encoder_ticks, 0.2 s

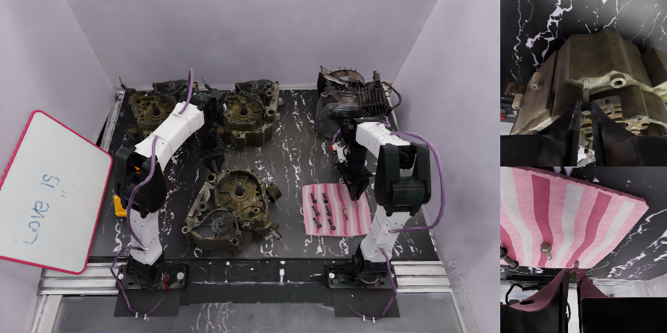R joints 2 108 73 -71 3 -13, 245 -317 52, -26 -7 -96, 26 -96 0, 9. L joints -26 113 104 -83 1 -44, 297 127 138, -3 -1 -100, 33 -94 0, 9. Camera -183 18 949, 51 0 -86, 0 -100 0
2073,3275,2875,1244,2079,1902,9,1751,3334,3233,1106,2060,1542,9

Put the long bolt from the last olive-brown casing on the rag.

2072,3296,2842,1234,2095,1898,0,1751,3334,3233,1106,2060,1542,0
